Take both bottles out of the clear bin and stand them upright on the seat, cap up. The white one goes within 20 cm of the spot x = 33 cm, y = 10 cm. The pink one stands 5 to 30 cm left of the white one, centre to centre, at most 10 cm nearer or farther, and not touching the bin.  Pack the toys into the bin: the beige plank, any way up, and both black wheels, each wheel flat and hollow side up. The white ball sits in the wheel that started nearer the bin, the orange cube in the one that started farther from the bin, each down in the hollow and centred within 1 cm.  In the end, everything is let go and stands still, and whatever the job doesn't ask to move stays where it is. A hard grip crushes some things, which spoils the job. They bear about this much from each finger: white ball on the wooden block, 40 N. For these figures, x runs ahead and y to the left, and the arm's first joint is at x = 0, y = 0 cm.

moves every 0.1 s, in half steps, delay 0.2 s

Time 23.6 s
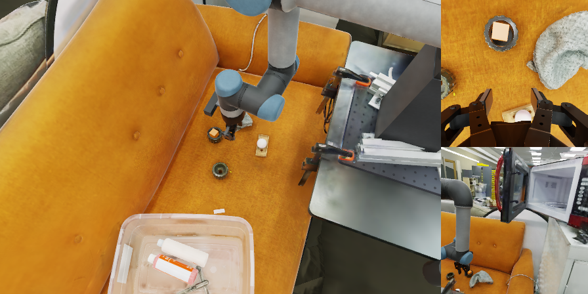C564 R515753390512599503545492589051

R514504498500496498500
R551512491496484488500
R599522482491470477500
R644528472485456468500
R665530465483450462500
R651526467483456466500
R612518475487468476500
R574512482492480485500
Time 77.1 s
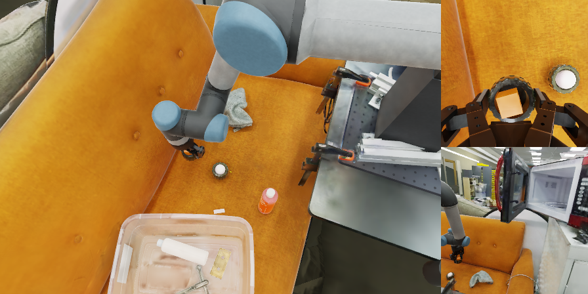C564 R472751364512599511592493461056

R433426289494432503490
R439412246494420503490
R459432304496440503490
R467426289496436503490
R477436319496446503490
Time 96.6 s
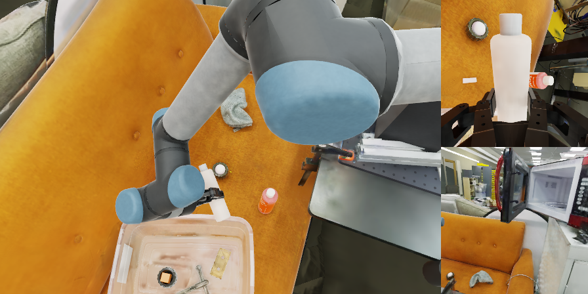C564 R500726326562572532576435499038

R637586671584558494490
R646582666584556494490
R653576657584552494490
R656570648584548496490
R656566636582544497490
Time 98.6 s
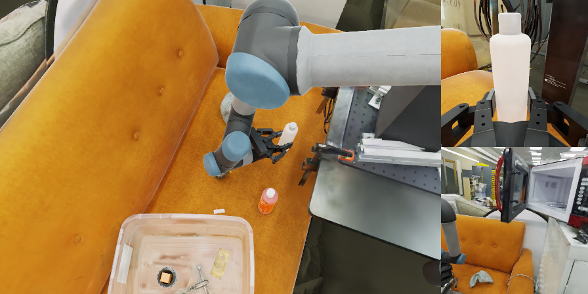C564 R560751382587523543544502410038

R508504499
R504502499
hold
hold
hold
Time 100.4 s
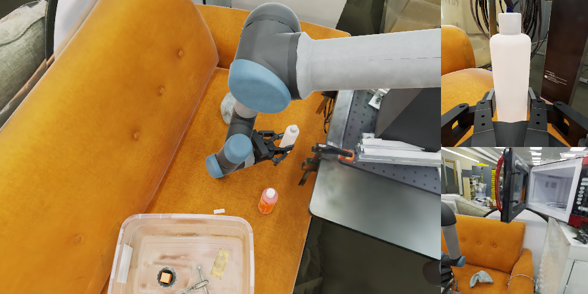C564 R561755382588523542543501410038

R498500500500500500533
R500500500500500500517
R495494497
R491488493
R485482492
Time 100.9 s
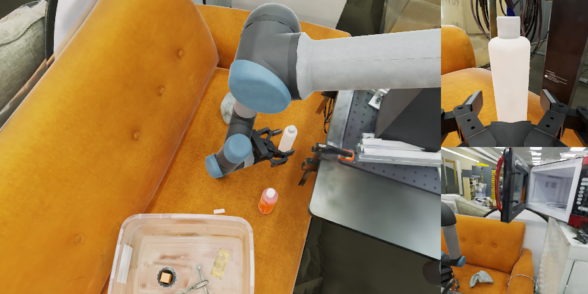C564 R561755382588523542543501410076

R481478491
R477474491
R474472489
R474470489
R474470489
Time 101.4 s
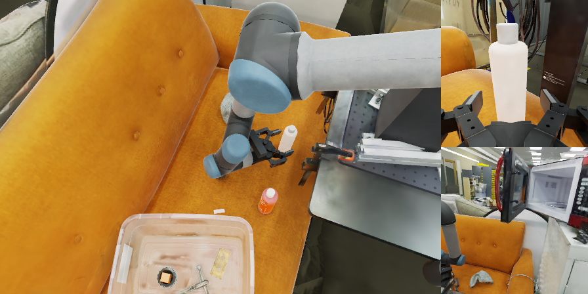C564 R559753381588522542543501410076

R474470489
R472470490
R472470490
R472470490
R479476493
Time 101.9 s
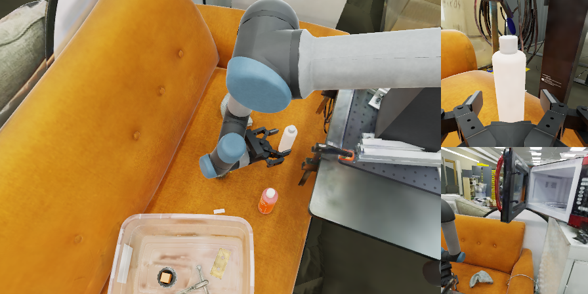C564 R556750380588522542543501410076

R483482494
R490488497
R492492497
R494492499
R494494499
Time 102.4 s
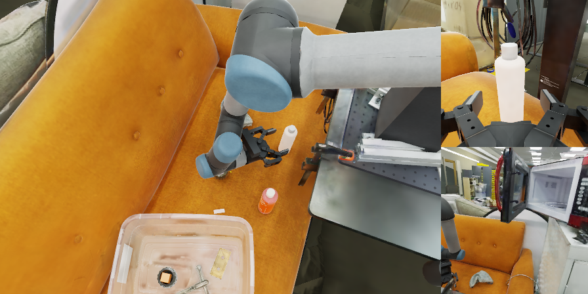C564 R554747379588522542543501410076

R494494499
R496496501
hold
hold
hold
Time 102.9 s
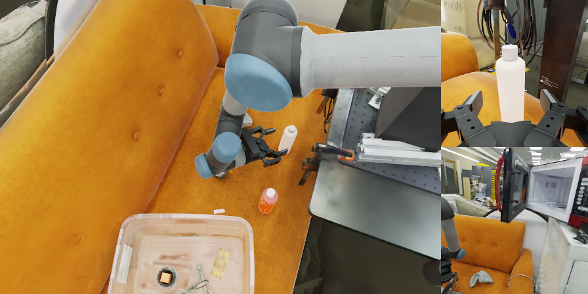C564 R553746379588523542543501410076

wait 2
R500504498500502502500
R497512494499504506500
R490522487498508514500
R481534480495514525500
R468546472493518535500
R455556466488522546500
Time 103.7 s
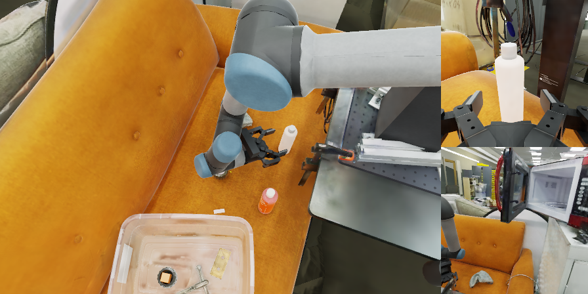C564 R553748378588526541542502409076

R438564460486524556500
R419566457480526563500
R401566453478526572500
R381560454476524576500
R364550454475520580500
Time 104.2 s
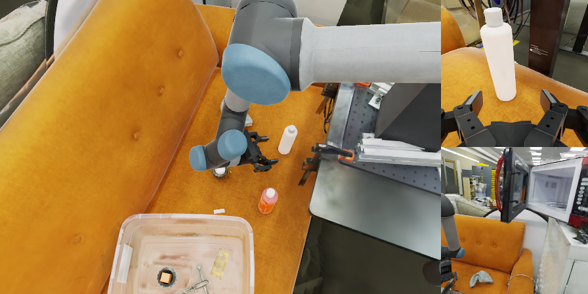C564 R543758371580555526528506404076

R353536456473516580500
R345520459473512580500
R345506463472508578500
R350492466474506574500
R361480471477502570500
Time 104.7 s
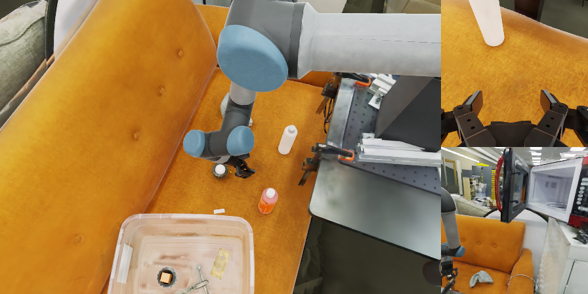C564 R524764365555583512518502402076

R375474475482500561500
R399472482485500551500
R424476488489498536500
R451482493493500523500
R471490498496500513500
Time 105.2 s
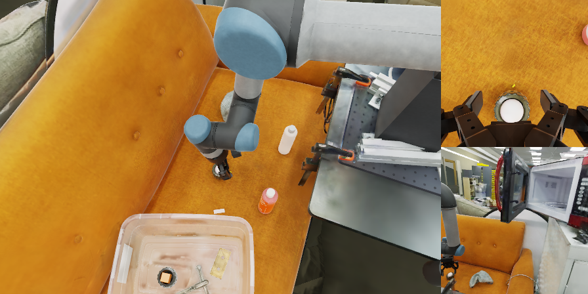C564 R505761361526597502517498402076

R486494500499500506500
R492496501
R496498503
hold
hold
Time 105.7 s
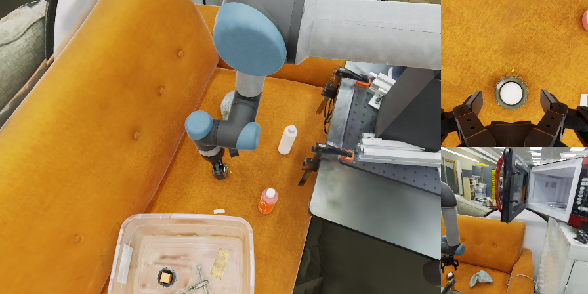C564 R502760360521598501518497402076

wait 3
R500508498
R498516498
R498524498498500502500
R499532496
R503538495
R503540495
R505540495
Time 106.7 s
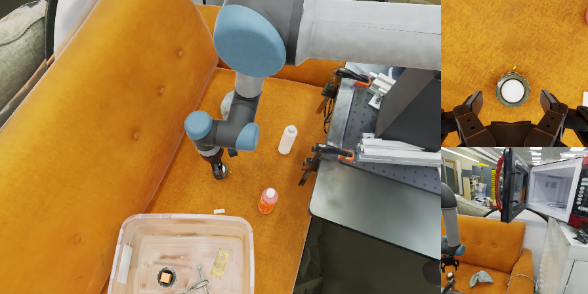C564 R501762360519598500518497402076

R506540497
R508542497
R508542497
R507542495
R507542495
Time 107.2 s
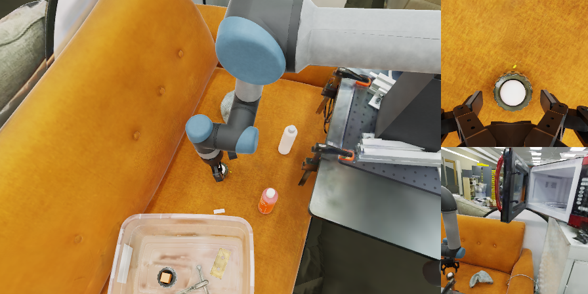C564 R500767360519598500518497402076

R507538495
R507532495
R507526495
R507520495
R507516495500500498460
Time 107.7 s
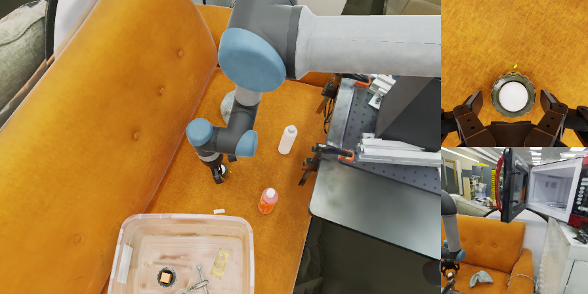C564 R500771360519598500518497402076

R507512495500500498460
R507510495500500498460
R509508495
R509508495500500498471
R509504495500500498480
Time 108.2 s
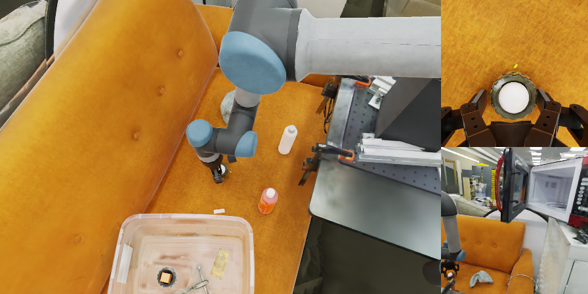C564 R500772360519598500518497402057

R509504495500500498480
R509502495500500498480
R509494495
R509484495
R509476495
R506468497
R502462498
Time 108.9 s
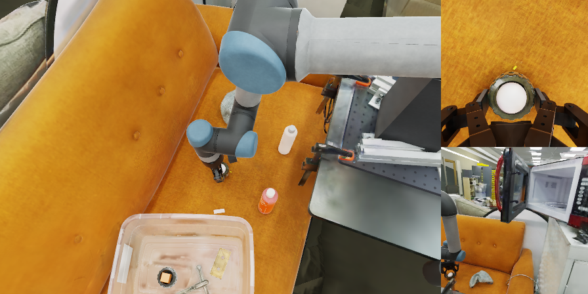C564 R501771360520598500518497402057

R500460498
R498458498
R498458498
R498468498
R498478498
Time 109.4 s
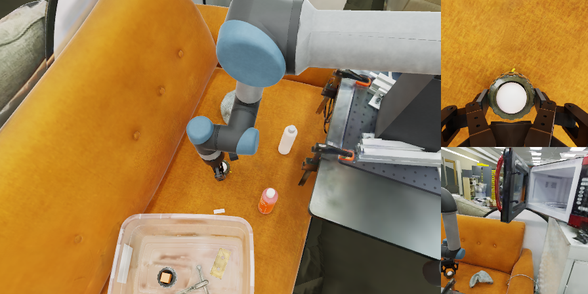C564 R502766360520598500518496402057

R498486498
R498492498
R498494498
hold
hold
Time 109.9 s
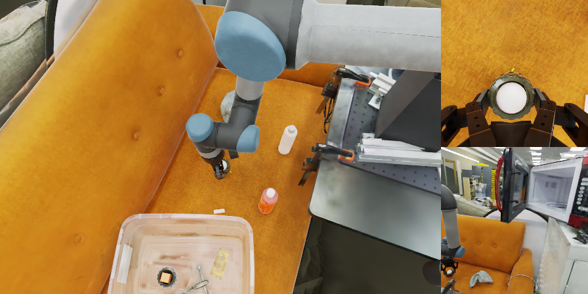C564 R502763360520598500518497402057

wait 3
R481488482500492502490
R436446430500474502490
R385386352498450502490
R392392359498454502490
R370342288496436503490
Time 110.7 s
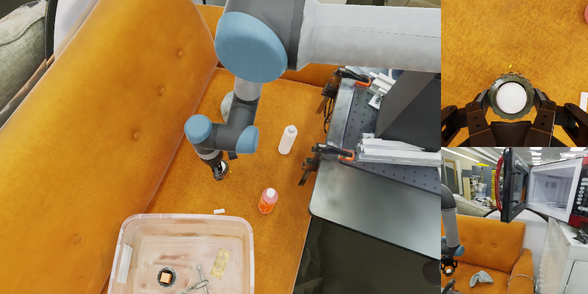C564 R498760355519598501523497403057

R402374330498450502490
R402336273496438503490
R429372322498452502490
R439352290496448503490
R456368312498454502490
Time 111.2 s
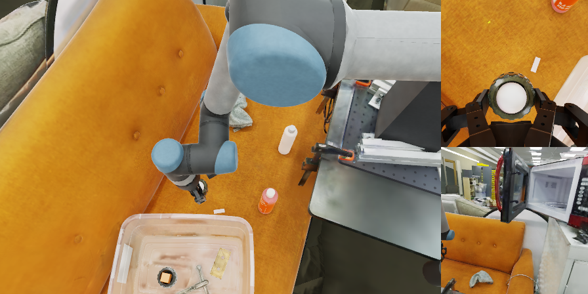C564 R481739327517598506551496414057

R470400357498466500490
R481432404498476500490
R489462447500488500490
R494480475500494500490
R496490488
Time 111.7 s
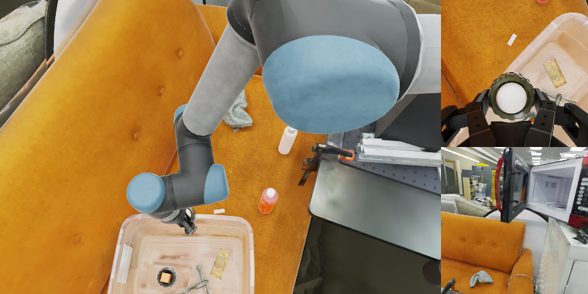C564 R476723305515598508566496425057

R497494494
R496496499
hold
hold
hold
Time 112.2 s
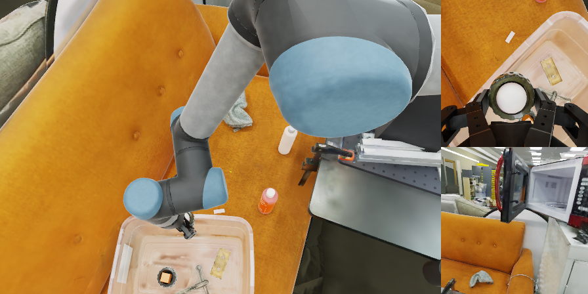C564 R475722303515598508567496426057

hold
R497522494500496500490
R489572477498484500490
R488640455498470500490
R495708436498456500490
R512752424498446500490
R518708439498456500490
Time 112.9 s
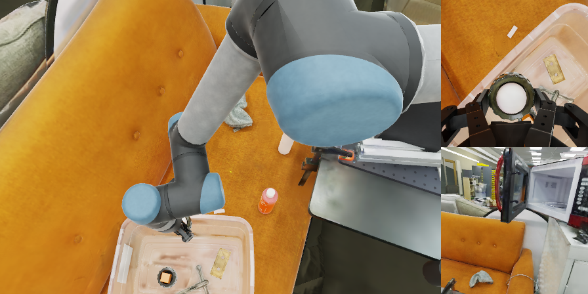C564 R473731300514599508572496431057

R533698445498458500490
R537658459500466500490
R533614473500476498490
R528576484500484498490
R521546493500492498490
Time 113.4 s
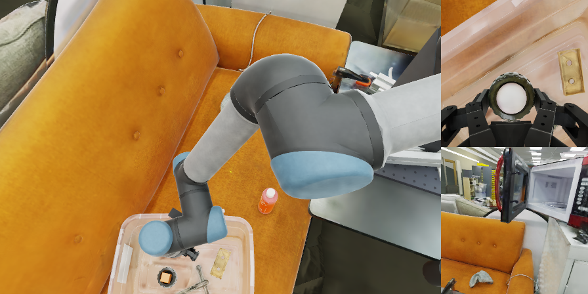C564 R474760291511599510586496449057

R518528498
R516518500
R514514500
R512512500
R508508499
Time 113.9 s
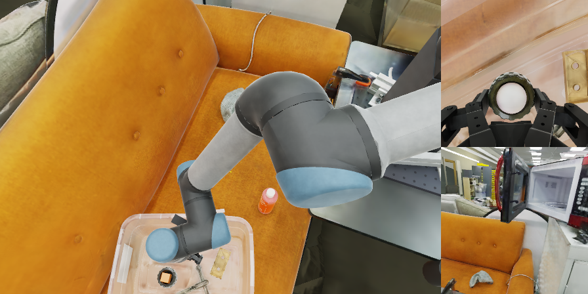C564 R476765290511599511588496452057

R504504499
hold
hold
R498496500
R498496500
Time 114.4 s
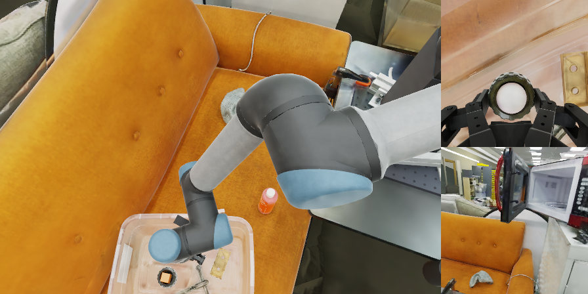C564 R477766290511599511588495452057

R498496500
R498496500
R496496501
R496496501
R496496499
R496498501
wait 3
R500506502
R501514504
R501518504
R503522504
R505522503
R506518503
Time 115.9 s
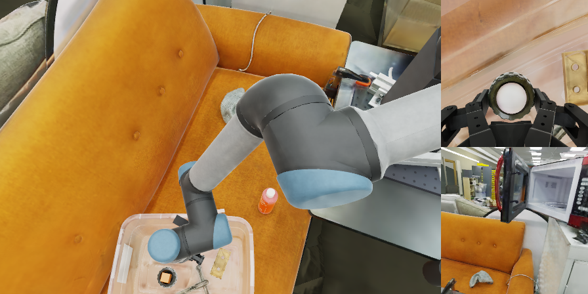C564 R476766290511599510588496452057

R508516503
R509514505
R509512505502500498528
R509510505502500498528
R508508503502500498528
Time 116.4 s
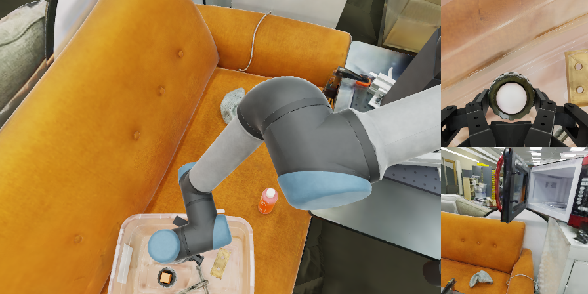C564 R476768290511599510588496452057

R506506503502500498528
R504504501500500500524
R502502500500500500508
R500490500
R500480500
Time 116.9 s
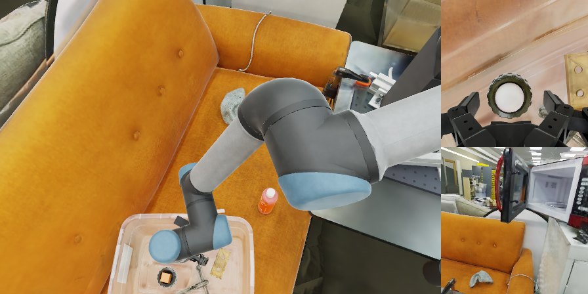C564 R477769291512599511588495452085

R498472498
R496462499
R492456497
R492452497
R492450497
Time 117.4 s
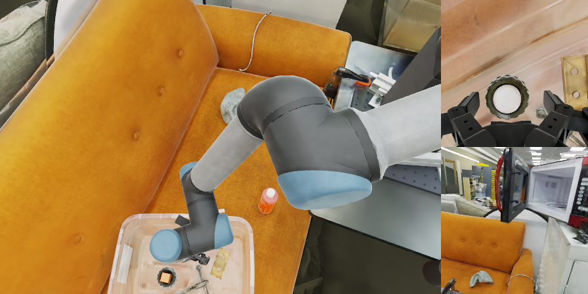C564 R478766291512599511588495452085

R492450497
R492460497
R492468497
R490478497
R490484497
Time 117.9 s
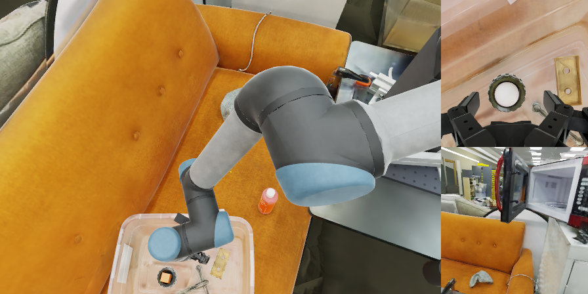C564 R478761291512599511588495452085

R490486497
R492488497
R492490497
R494492497
R496496499
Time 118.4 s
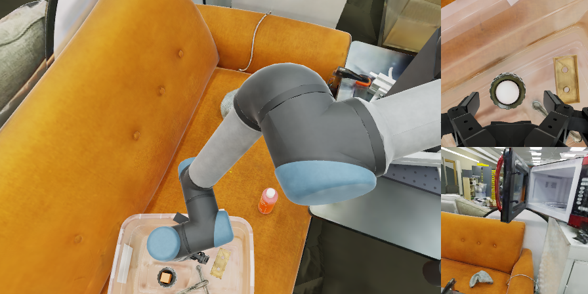C564 R477760291512599511588495452085

hold
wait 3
R498482498
R490428497
R483354494
R483280496
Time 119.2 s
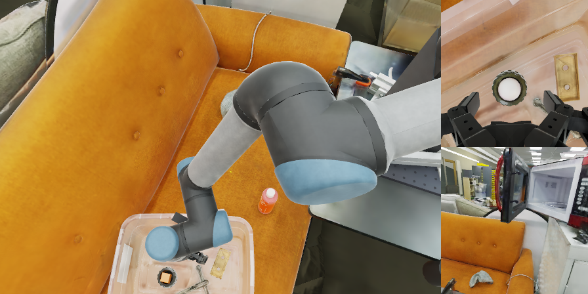C564 R476756290511599511588495452085

R496232499
R502280500
R517290504
R521336505
R519384505
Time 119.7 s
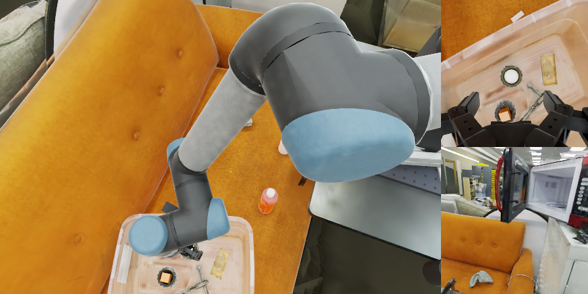C564 R475724290511599511588495452085

R515426504
R508460503
R504480501
R502492502
hold
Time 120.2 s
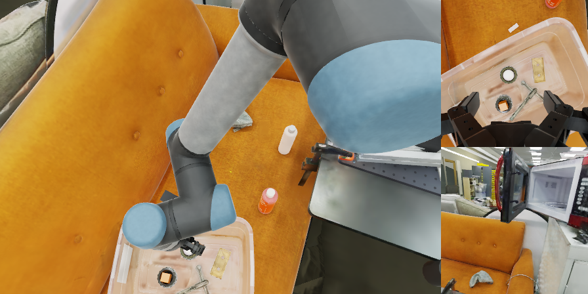C564 R477712290511599511588495452085

hold
hold
hold
hold
hold
